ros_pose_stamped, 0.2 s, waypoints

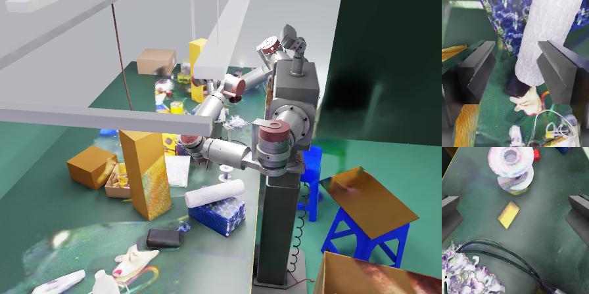R 259 -58 169, -22 54 -81, 94 35 -2, 82. L 284 218 262, 14 24 -96, -68 73 8, 36. Camera 62 1369 1151, 11 -82 -56, -99 -14 0
right_pose: {position: {x: 0.2595, y: -0.0585, z: 0.1692}, orientation: {x: -0.546, y: -0.780, z: -0.165, w: 0.258}}
right_gripper: {position: 0.0818}
left_pose: {position: {x: 0.2842, y: 0.2176, z: 0.2617}, orientation: {x: -0.358, y: 0.924, z: 0.086, w: 0.107}}
left_gripper: {position: 0.0361}

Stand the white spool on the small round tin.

finished: true
